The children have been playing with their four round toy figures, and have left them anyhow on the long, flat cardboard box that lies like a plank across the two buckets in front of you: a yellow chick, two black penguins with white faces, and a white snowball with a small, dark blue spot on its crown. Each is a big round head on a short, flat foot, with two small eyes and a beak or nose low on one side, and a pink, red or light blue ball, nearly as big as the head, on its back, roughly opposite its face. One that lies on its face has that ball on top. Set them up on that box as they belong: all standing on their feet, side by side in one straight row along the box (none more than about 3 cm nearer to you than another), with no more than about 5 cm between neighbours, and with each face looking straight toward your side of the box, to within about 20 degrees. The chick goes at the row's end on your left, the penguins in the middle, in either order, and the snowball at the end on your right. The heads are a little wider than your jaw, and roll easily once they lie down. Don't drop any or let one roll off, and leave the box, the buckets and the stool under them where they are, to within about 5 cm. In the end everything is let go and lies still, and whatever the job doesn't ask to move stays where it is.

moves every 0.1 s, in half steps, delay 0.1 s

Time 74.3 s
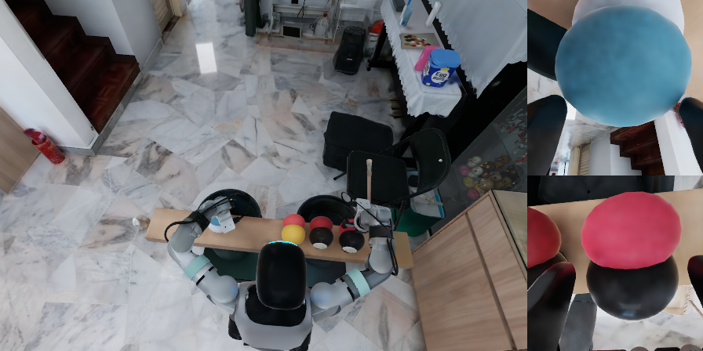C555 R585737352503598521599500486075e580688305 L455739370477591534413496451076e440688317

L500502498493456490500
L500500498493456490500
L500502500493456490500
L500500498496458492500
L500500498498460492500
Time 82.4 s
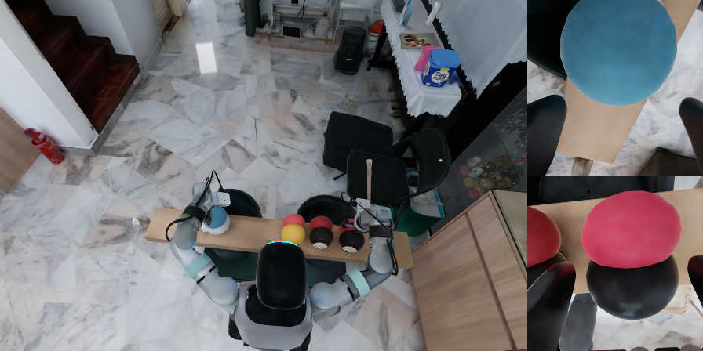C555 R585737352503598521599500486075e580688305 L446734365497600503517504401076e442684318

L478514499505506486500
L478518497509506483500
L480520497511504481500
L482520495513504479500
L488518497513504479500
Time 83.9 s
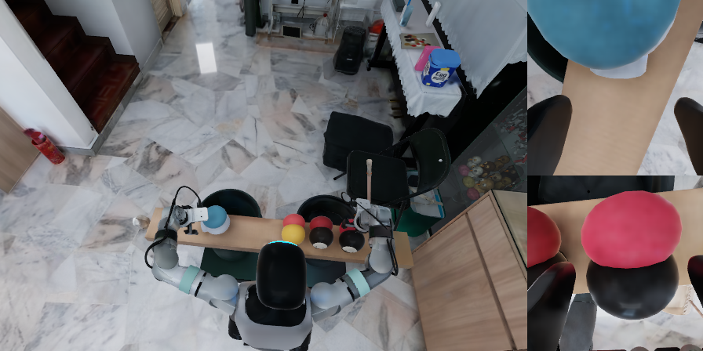C555 R585737352503598521599500486075e580688305 L435744360524593527516524404069e431689303

L497510490510502493500
L497510490508500494500
L497510490508500494500
L500508492506500494500
L498508492508500494500
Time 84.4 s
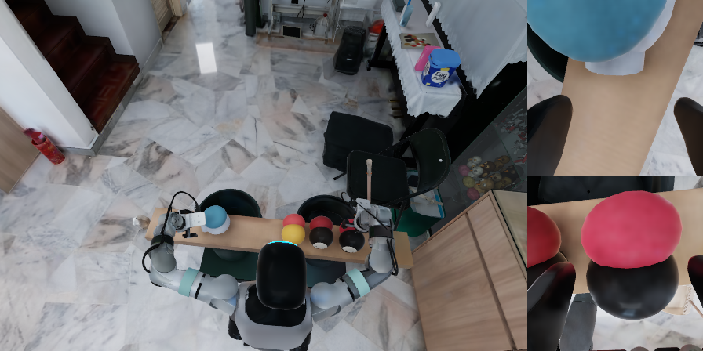C555 R585737352503598521599500486075e580688305 L434745359527590533516530406069e430689300

L498508492512500493500
L496510492514500493500
L496510492514500493500
L498508492514500493500
L494506492512498493500
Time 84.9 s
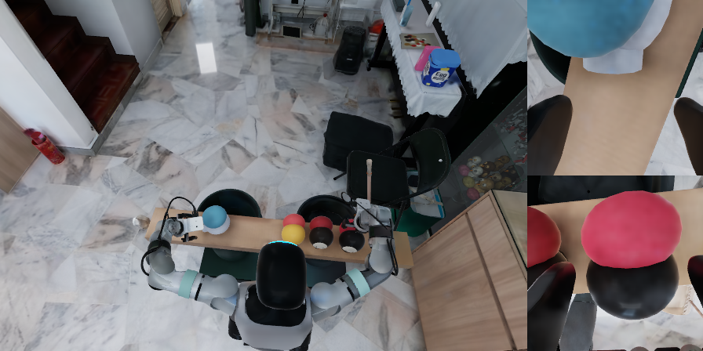C555 R585737352503598521599500486075e580688305 L433747358531586541516538409069e429690298

L496508496520498491500
L498510498527498488500
L498508498522498491500
L498502498512498493500
L496500498
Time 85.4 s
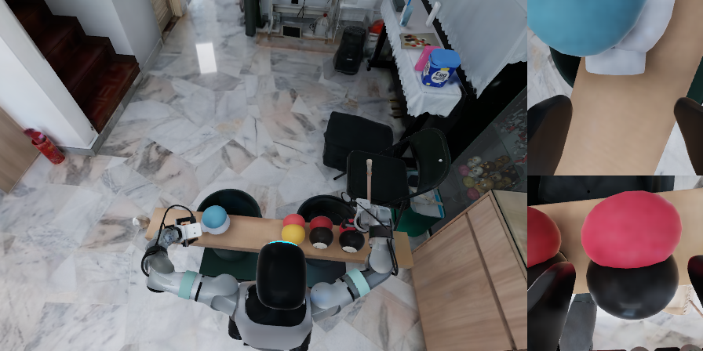C555 R585737352503598521599500486075e580688305 L433748357536577553519550415069e429690297

L496502496
L496504496
L494504496
L496502498
hold
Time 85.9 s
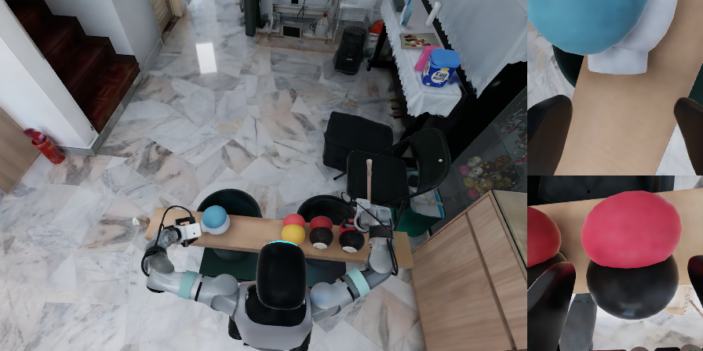C555 R585737352503598521599500486075e580688305 L433748357536576554520551416069e429691297

hold
hold
L506508506
L511516513498502500500
L515522519
L511520521496502500500
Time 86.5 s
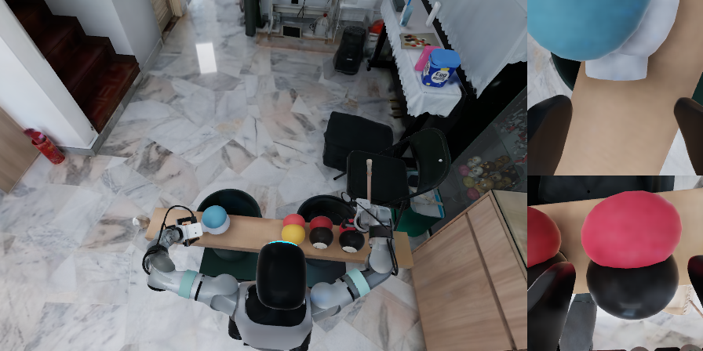C555 R585737352503598521599500486075e580688305 L435750358537576553519550415069e429692299

L509518522
L505512514
L503510512
L505512514
L511516515
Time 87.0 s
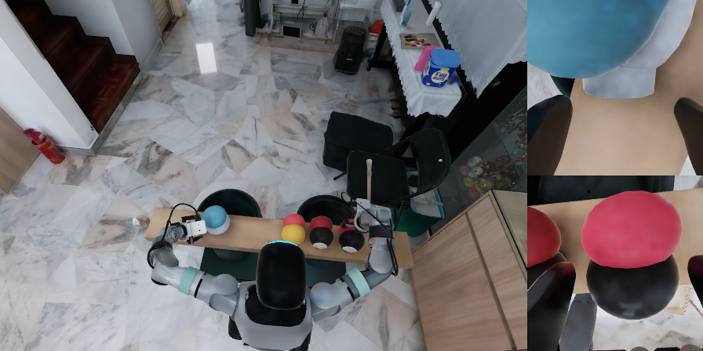C555 R585737352503598521599500486075e580688305 L437754362538577551519548414069e430694303

L507514514
L507512514
L505510512
L503508510
L503506510
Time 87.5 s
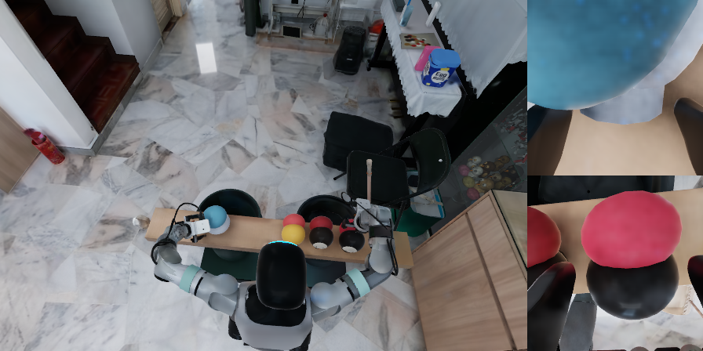C555 R585737352503598521599500486075e580688305 L439757364538577551519548414069e431696306

L505506510
L503506510
L502506508
L504506508
L502504508
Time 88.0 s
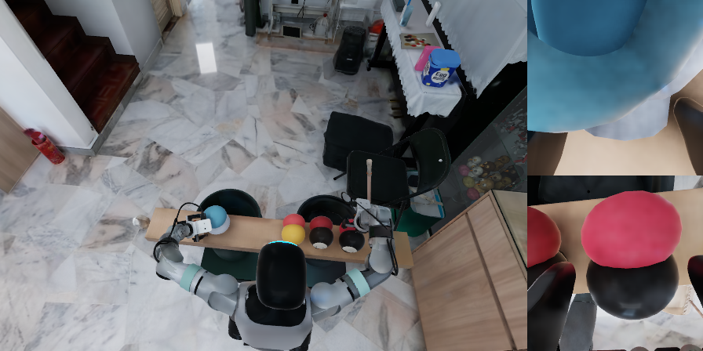C555 R585737352503598521599500486075e580688305 L440759365538577551519548414069e432698307

L500502506500500500472
L500498504500500500472
L500498502500500500483
L502498502500500500483
L500498502502500500483
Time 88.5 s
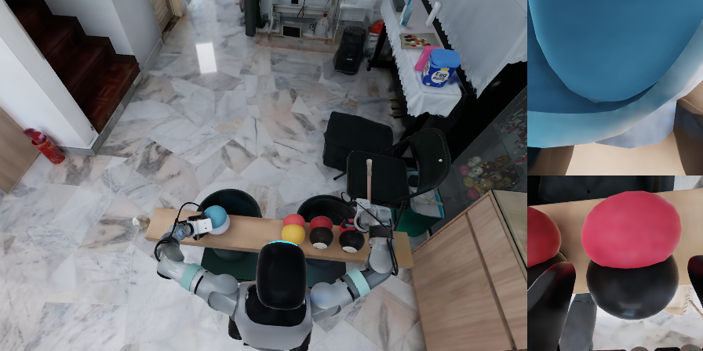C555 R585737352503598521599500486075e580688305 L441760366538577551519548414058e432698308

L500484502
L500470502
L504476502
L504488504
L504496504
L504494504
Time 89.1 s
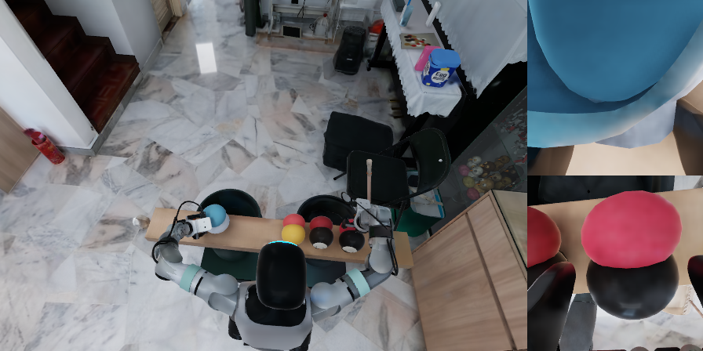C555 R585737352503598521599500486075e580688305 L440757366537577551520547414058e431696306

L502494504
L502494504
L502494504
L500496504
L500496502
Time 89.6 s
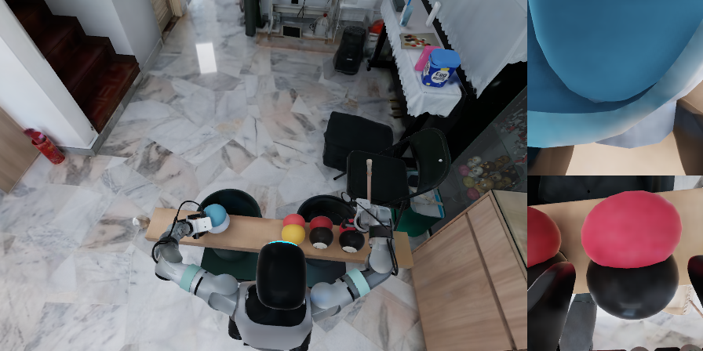C555 R585737352503598521599500486075e580688305 L441757366537577552520548414058e431696306

hold
hold
hold
L510502495486498493490
L520502491473494485490
L526502491467490478490
